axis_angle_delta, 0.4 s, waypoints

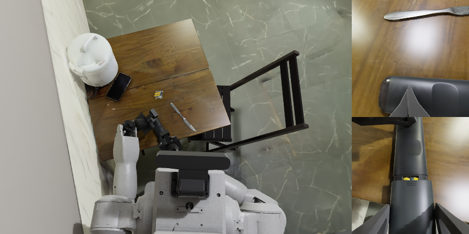R 354 89 41, 57 33 -75, 50 -87 0, 53. L 466 162 33, 43 -54 -73, -80 -59 -3, 0. Camera 52 37 1393, 31 1 -95, 3 -100 0

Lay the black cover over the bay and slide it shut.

right position: -0.1 -0.1 -1.8; rotation: 0.04 1.00 0.03 0.8; gripper: 4.2
left position: -1.3 0.8 -2.6; rotation: 0.49 0.86 0.15 3.8
